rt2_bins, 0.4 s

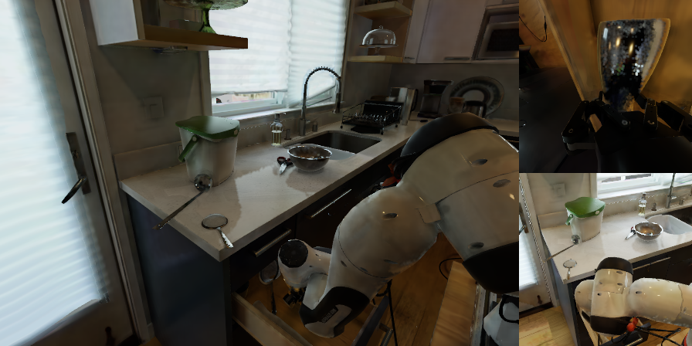R 489 74 -266, 17 -50 -85, 18 86 -47, 71. Camera 167 664 419, 62 -69 -37, -74 -67 1

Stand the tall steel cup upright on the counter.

0 123 131 128 127 127 128 163
